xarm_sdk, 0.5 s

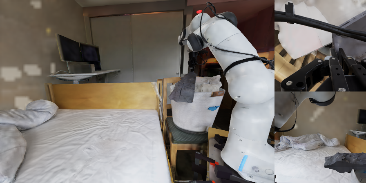R 296 -610 477, -4 3 -100, 35 94 1, 9. Camera 142 568 558, 54 -81 -24, -83 -55 -4
arm.set_servo_cartesian([296.2, -610.3, 476.5, 179.4, -2.4, 159.8])
arm.set_gripper_position(84)

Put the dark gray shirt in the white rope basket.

arm.set_servo_cartesian([311.7, -657.7, 428.2, 180.0, -0.1, 161.8])
arm.set_gripper_position(4)
